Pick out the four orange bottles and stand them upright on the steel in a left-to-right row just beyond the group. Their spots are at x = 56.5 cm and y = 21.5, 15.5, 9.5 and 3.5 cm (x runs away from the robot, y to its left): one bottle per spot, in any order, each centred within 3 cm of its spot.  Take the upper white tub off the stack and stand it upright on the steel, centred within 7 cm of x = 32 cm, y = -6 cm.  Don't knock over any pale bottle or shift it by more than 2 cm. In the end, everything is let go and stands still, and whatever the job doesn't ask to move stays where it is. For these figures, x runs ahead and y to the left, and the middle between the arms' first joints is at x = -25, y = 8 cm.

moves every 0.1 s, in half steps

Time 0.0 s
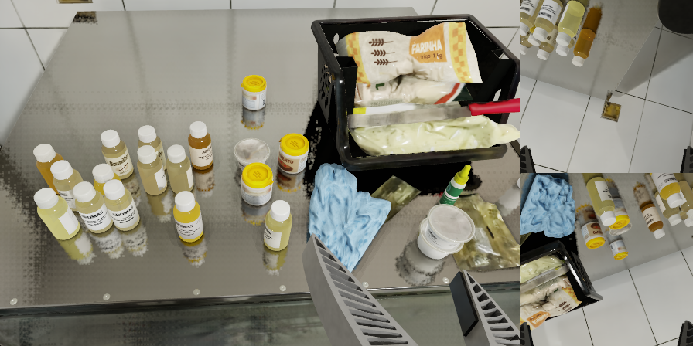C549 R529563287492539592405470504118e598575175 L398562278494538592405527482119e352563141

Le500500500
L499498502e499504502
L498498505502500496500e498508505
L494496508501500492500e497514507
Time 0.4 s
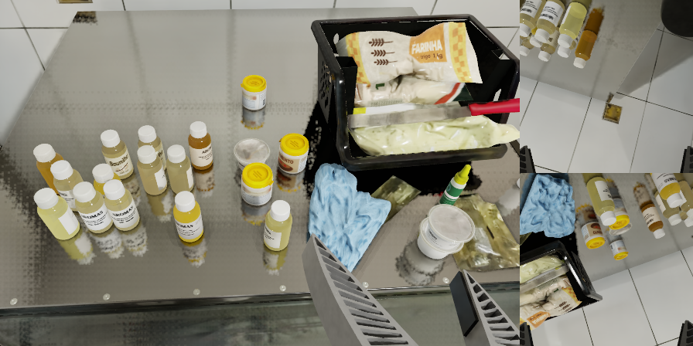C549 R529563287492539592405470504118e598575175 L398563278495539592406529483119e351564142

L491490511502498490500e496518509
L490488513504500491500e494520513
L488488517505500489500e495526515
L489488519504500486500e493528521
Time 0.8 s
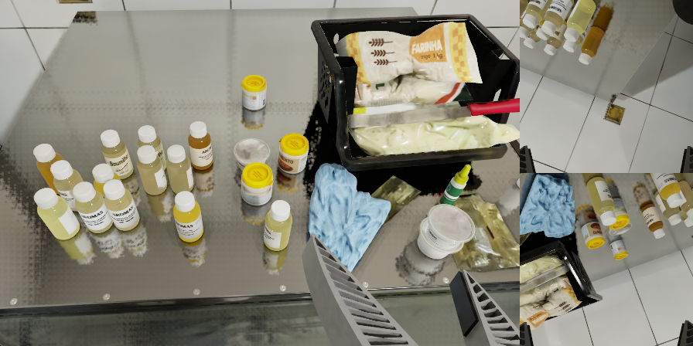C549 R529563287492539592405470504118e598575175 L397562281498538592409537483119e350568145

L490486522504500486500e491528525
L487486525504500486500e492530529
L487486529505500485500e493534532
L490486533505500483500e493538536
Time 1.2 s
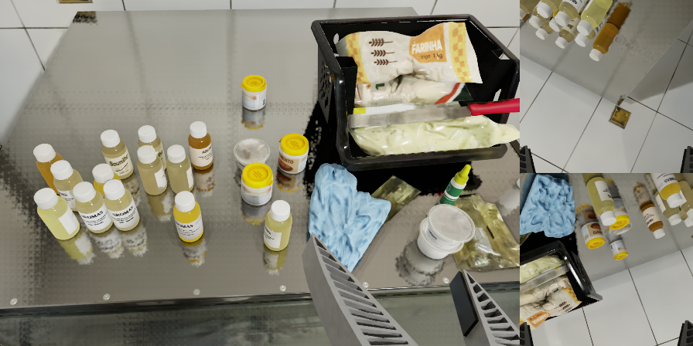C549 R529563287492539592405470504118e598575175 L396562287504537593413547484119e349574151

L492488534505502483500e493538541
L492488538504502482500e493538545
L495490541504504482500e491536551
L500490546503504484500e493534556
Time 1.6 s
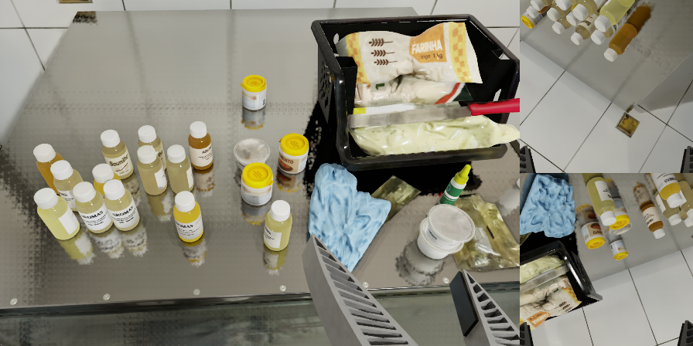C549 R529563287492539592405470504118e598575175 L396563295511536592420558487119e347581161

L507492549503506484500e492532562
L512492551503506484500e493530567
L516494553500506485500e496526570
L523494556499508487500e496520575
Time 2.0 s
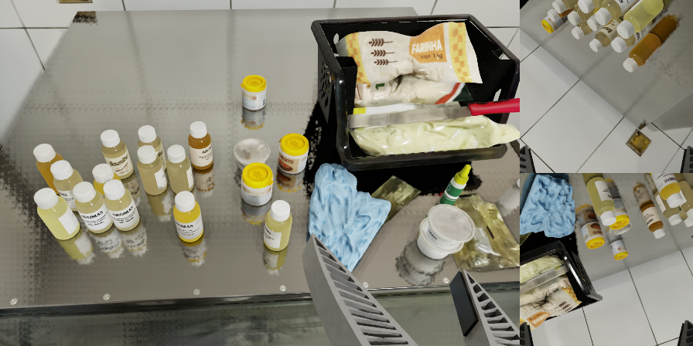C549 R529563287492539592405470504118e598575175 L400565305521537591426567490119e346587174

L528494560499508488500e497518577
L534496561500510491500e500514579
L539496561499510493500e502508580
L548500560498512495500e503502582
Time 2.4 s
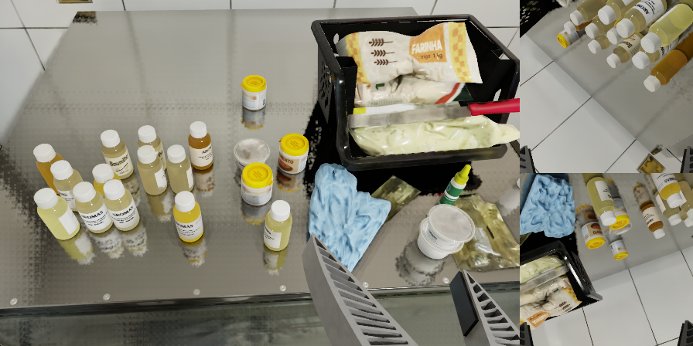C549 R529563287492539592405470504118e598575175 L409569317530539587430571492119e346589191

L551500559497512497500e505494583
L555502559496512500500e507488584
L558502558497510503500e509480585
L557502555498510505500e510474581
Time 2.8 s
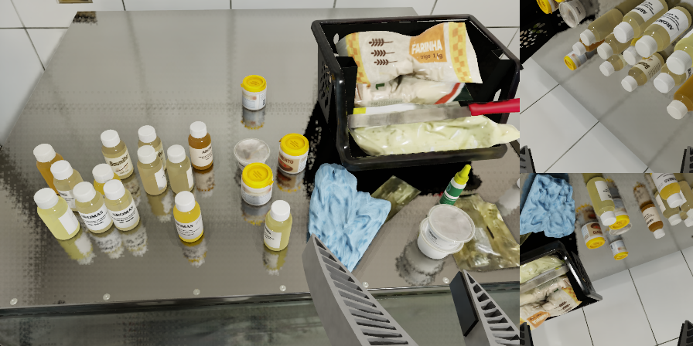C549 R529563287492539592405470504118e598575175 L422574329538544581429570495119e347586207

L556506551496510509500e512468577
L555508550495510511500e512462577
L549508548496508514500e514456572
L544512545497506516500e516454568
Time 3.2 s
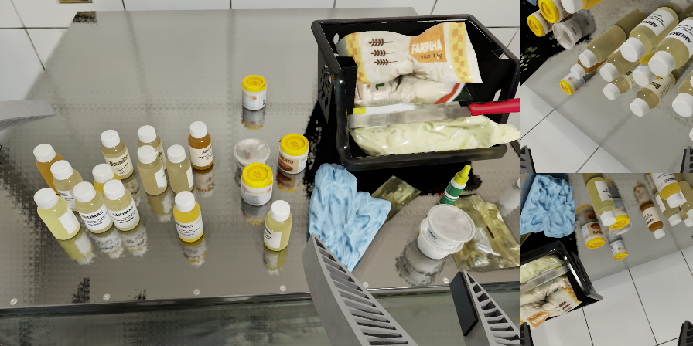C549 R529563287492539592405470504118e598575175 L434580338539552576423564496119e350579222

L536514542498506519500e517450562
L528514541497504521500e518446558
L519514541497502523500e518442554
L511512540499502523500e519442547
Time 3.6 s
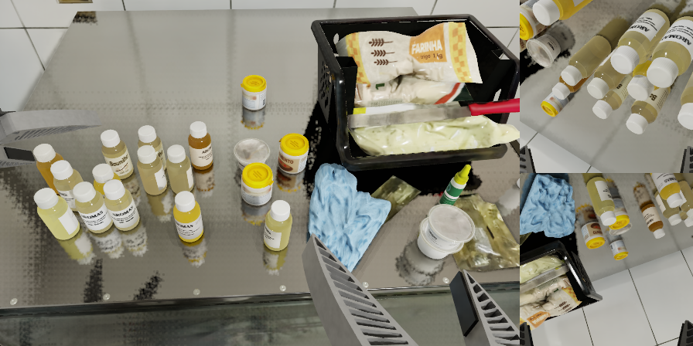C549 R529563287492539592405470504118e598575175 L440588345533562571414551496119e353569233

L500510539500500524500e517442540
L490512537500498524500e518442534
L480510535500498524500e518442530
L471506536500496524500e517444525
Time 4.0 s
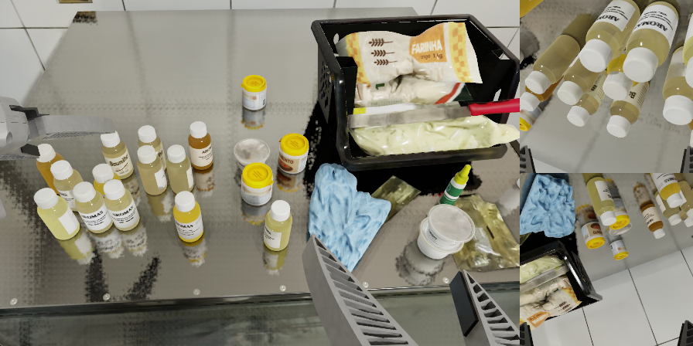C549 R529563287492539592405470504118e598575175 L438595351521568570407535494119e357558240

L466504533502496525500e517446521
L462500531502494525500e516448518
L456498531503494523500e516452514
L454492530504494521500e513454510
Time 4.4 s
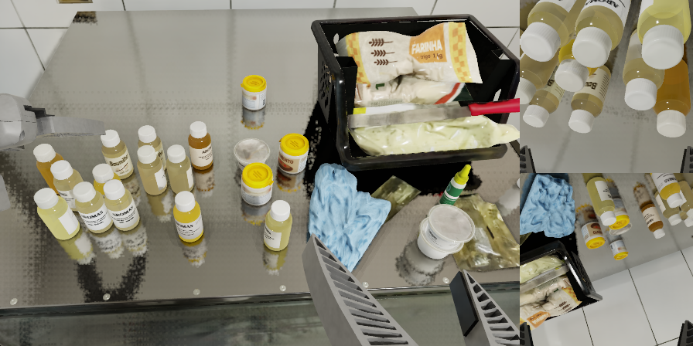C549 R529563287492539592405470504118e598575175 L430599357506571570402519490119e360549244

L452492525503494519500e512458507
L455488524503494519500e511462505
L455488522504494517500e511466505
L460488517503494514500e508470501
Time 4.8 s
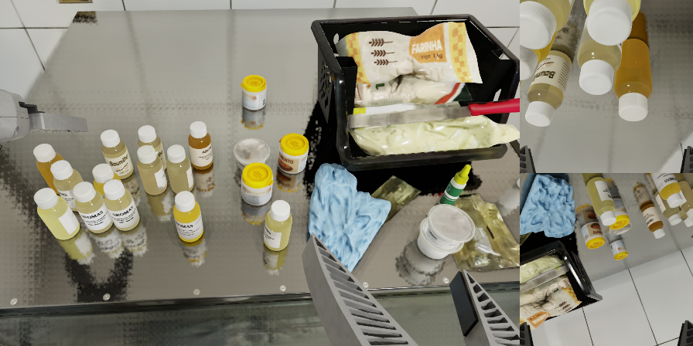C549 R529563287492539592405470504118e598575175 L421599360495571570401507486119e362542245

L463488514501496512500e506476501
L470486513502496510500e504482500
L479490508501498507500e504486500
L489492506e503492499
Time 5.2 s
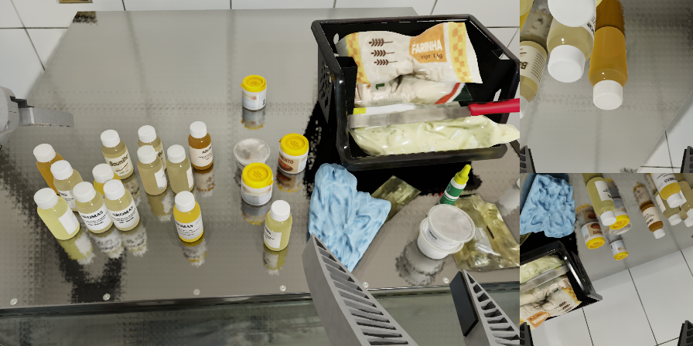C549 R529563287492539592405470504118e598575175 L416598362489570570401501484119e363539245

L494496504e500496500
hold
hold
hold
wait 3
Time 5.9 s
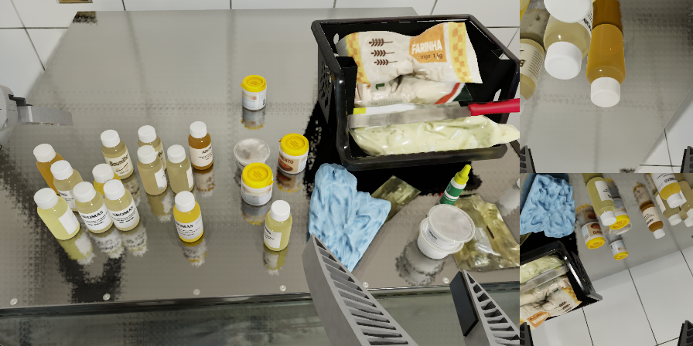C549 R529563287492539592405470504118e598575175 L415598362489570571401501484119e364538245

L500508500500494500460
L499516502497490501460
L502520501496488498460e524476515
L504516502495486498468e525466513
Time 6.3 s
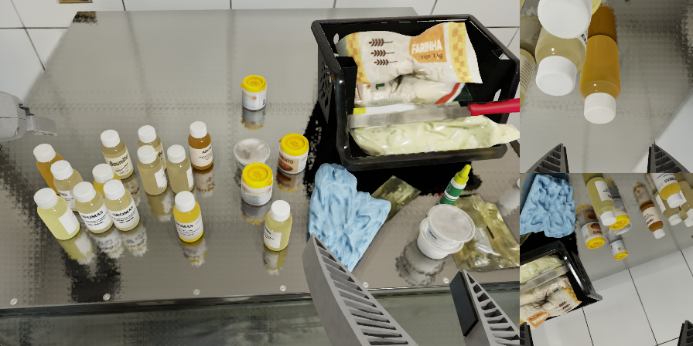C549 R529563287492539592405470504118e598575175 L414602362484572568403499477056e366536247

L505502504497486497477
L507506505497488497500
L504514502495488496500
L504514502495488498500
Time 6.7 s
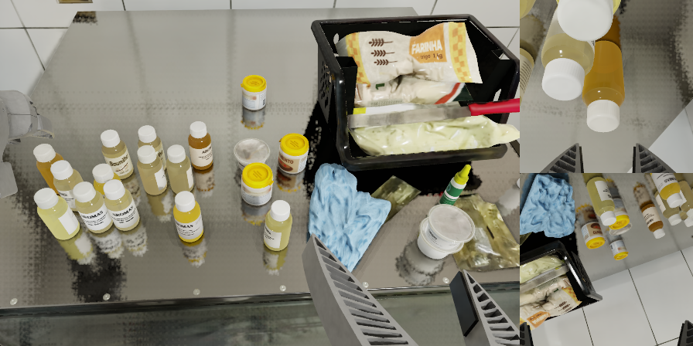C549 R529563287492539592405470504118e598575175 L414605363479574564405500469041e371532250

L504518502498492499500e523474508
L506520501
L506518501
L504524500
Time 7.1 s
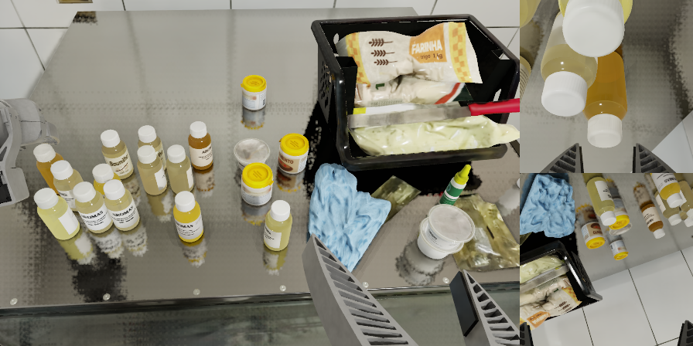C549 R529563287492539592405470504118e598575175 L415609363478574563406500467041e374530251

L501524498e512478499
L503520499e516468498
L507498503
L508498501
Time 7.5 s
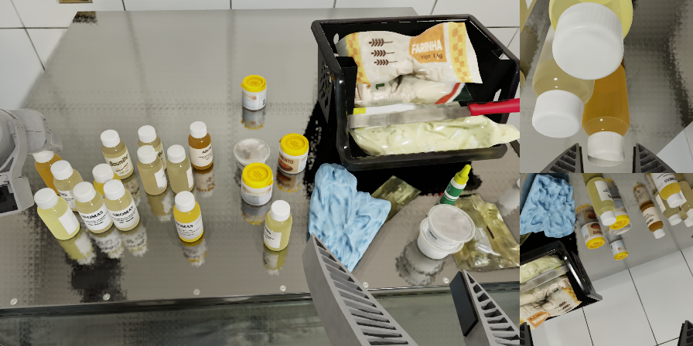C549 R529563287492539592405470504118e598575175 L414613363477574563406500467041e376527251

L503508497
L503506499499500497475e512478499
L503504499499500497475e512478497
L506488501501498498486
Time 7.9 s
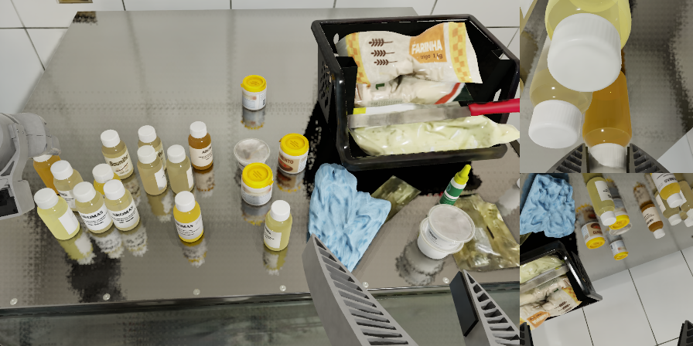C549 R529563287492539592405470504118e598575175 L414615363478575563406500467031e377525250

L504494500501498498487
L503500499500500500487
L500490500
L501476498
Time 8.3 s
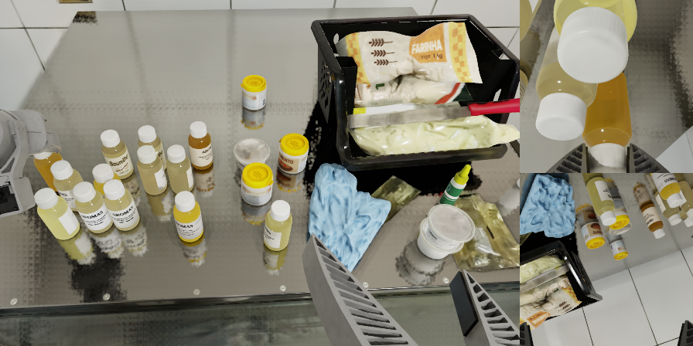C549 R529563287492539592405470504118e598575175 L415613363478574563406500467031e377523250

L501470498
L502466501e516460488
L500468500e521454487
L502454505
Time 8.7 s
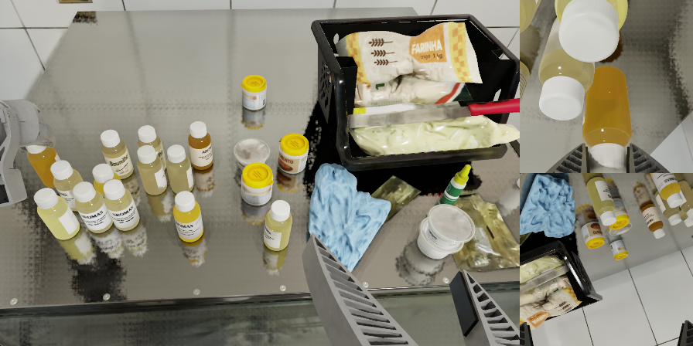C549 R529563287492539592405470504118e598575175 L415608363478575563406500467031e379518248

L504468506
L499490502
L501498498
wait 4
L504502511500504500490
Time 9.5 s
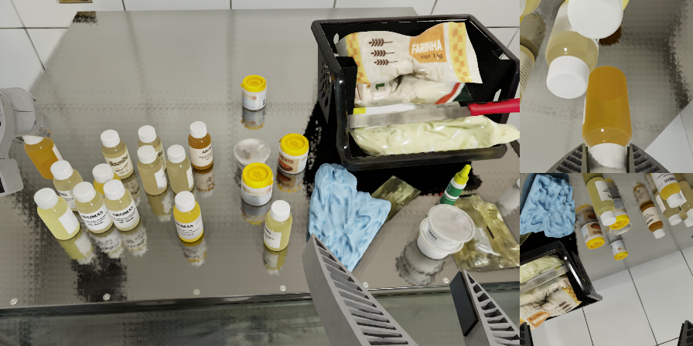C549 R529563287492539592405470504118e598575175 L415605364479574563405500467031e380516248

L507504523500508500490
L507506529500510500490
L504506530500510500490e519492506
L502506529500510500490e522490505
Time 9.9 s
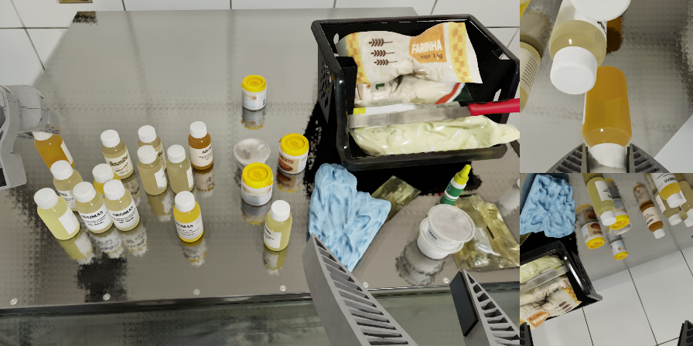C549 R529563287492539592405470504118e598575175 L416607369483575564403501474031e382516249

L508496532502510501490
L508498532502512501490
L503502528501510503490
L502506525499508502490
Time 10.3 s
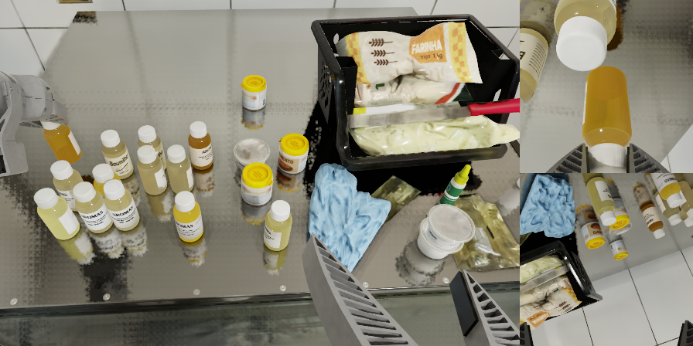C549 R529563287492539592405470504118e598575175 L418606374488575565402501481031e385516250

L505506528499510502490
L504506530501510503490
L505506528502510501490
L505508528500510500490
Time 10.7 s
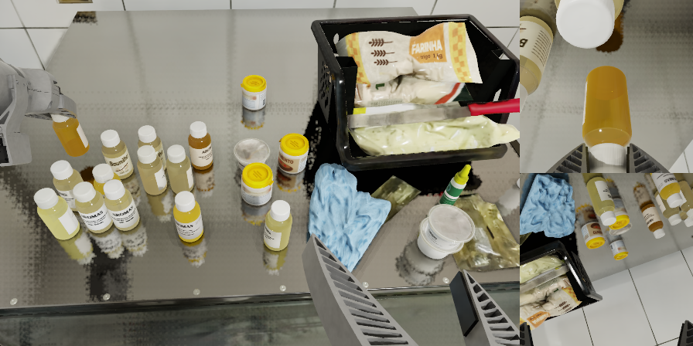C549 R529563287492539592405470504118e598575175 L420607380493574566401501488031e388517252

L502508529499510502490
L502508529501512503490
L503508523501510503490
L501512522499508502490
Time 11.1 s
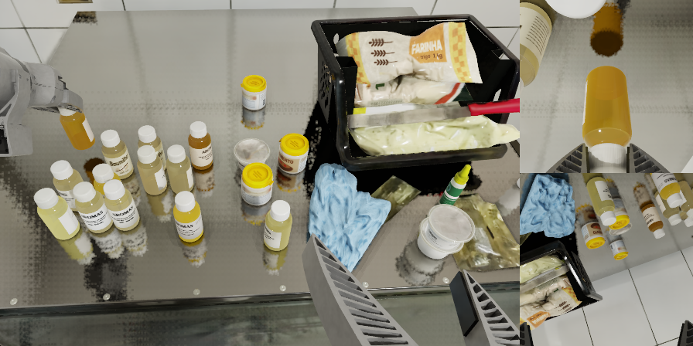C549 R529563287492539592405470504118e598575175 L421608385498574567400501495031e391519255

L504512526499510502490
L503514528499510502490
L503514528500510500490
L501514522500508500490
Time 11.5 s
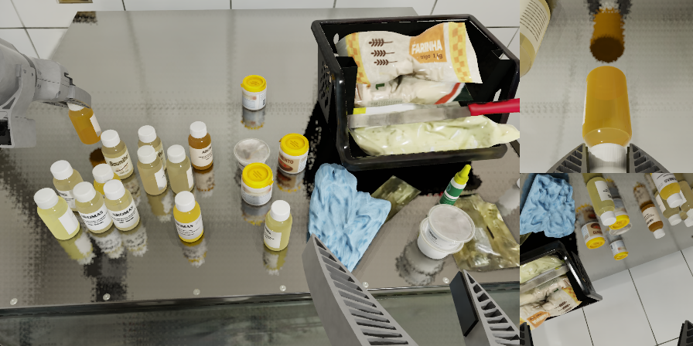C549 R529563287492539592405470504118e598575175 L423609390503574567400502502031e395522257

L498516514
L499518508
L498520504
L497520503
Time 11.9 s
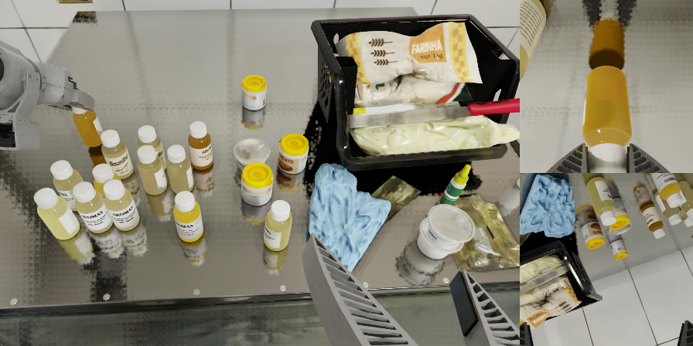C549 R529563287492539592405470504118e598575175 L423613392503575566400501503031e397523259

L497510503501502503514
L498504504501502503513
L498500504502500501510
hold
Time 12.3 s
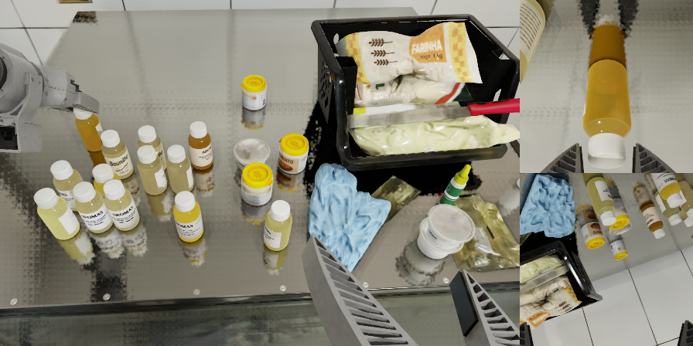C549 R529563287492539592405470504118e598575175 L423614392504575566400501504040e397524259

L497502503
L495500502
L495488502
L496478500
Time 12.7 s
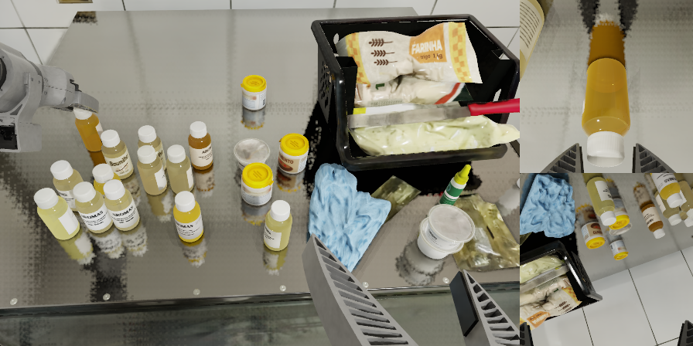C549 R529563287492539592405470504118e598575175 L423613392503574567400501504040e397524259

L498470499
L500468500
L504466500
L509466500
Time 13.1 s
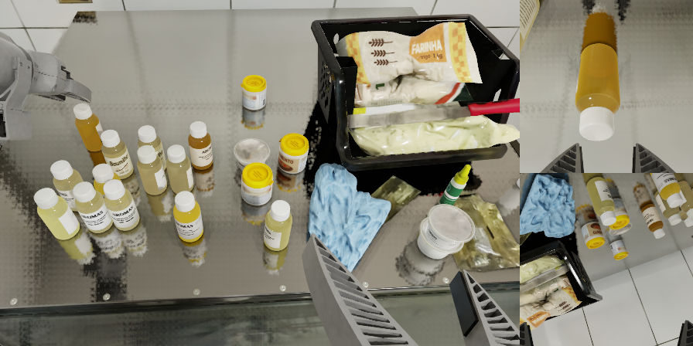C549 R529563287492539592405470504118e598575175 L421607392502574567400500504041e398521258

L510474498
L508488497
L508496497
L508498497
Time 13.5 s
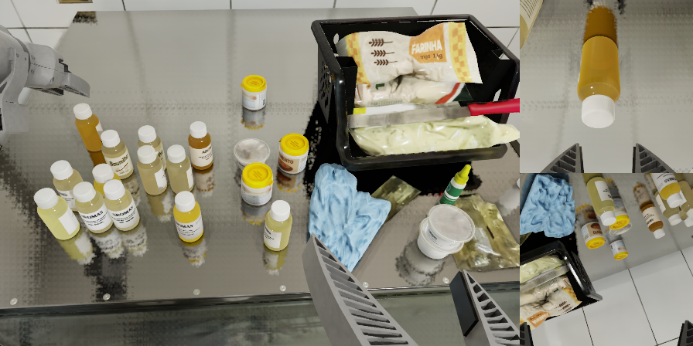C549 R529563287492539592405470504118e598575175 L421604392502574567400500504041e399520257

L508498497
L508500497
L508500497
L505500498
L503500499
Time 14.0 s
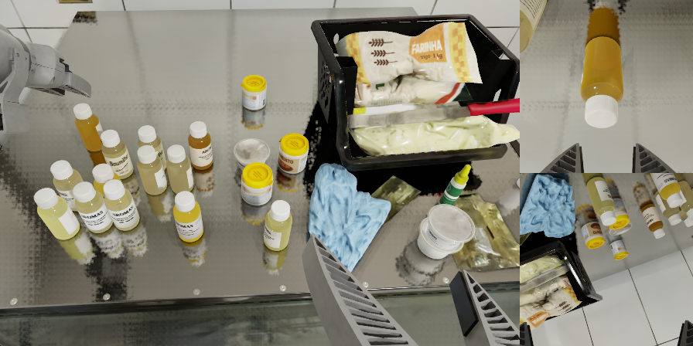C549 R529563287492539592405470504118e598575175 L422604392503574567400500504041e398520257

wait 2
L504500500e502500501
L513502495e496498498
L523502486e487496494
L536502478503498499500e477494492
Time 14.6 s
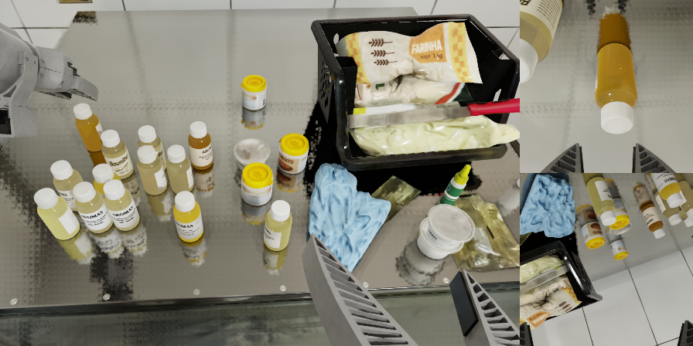C549 R529563287492539592405470504118e598575175 L426605390503574567400500504041e397520257

L539504471504496500500e470494489
L544500458504494500500e467492486
L546498446503494497500e463492484
L544496434502494496500e462492483
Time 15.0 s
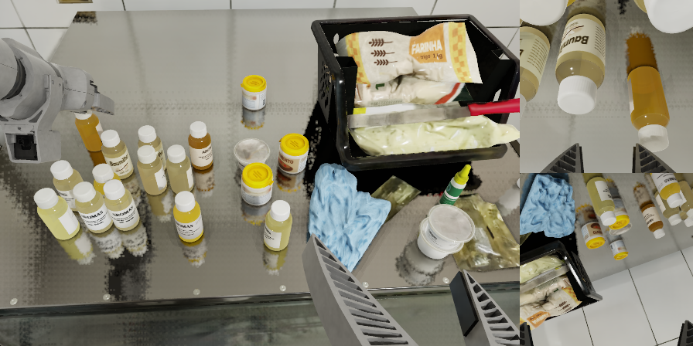C549 R529563287492539592405470504118e598575175 L436605380501573568400501501041e391518254

L537496425501492498500e462494481
L530496417500490500500e464496482
L522498416498490499500e466496483
L514498419498492499500e470496483
